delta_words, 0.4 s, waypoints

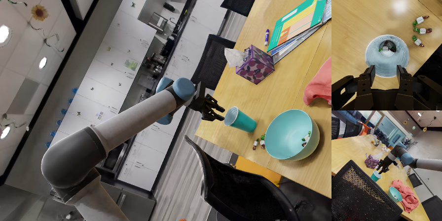R -259 409 810, 0 100 0, -46 0 -89, 39. Camera 568, -40 21 90, 46 89 0

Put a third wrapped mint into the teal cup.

R right 75 down 22 near 106 tipaway 0 open 1
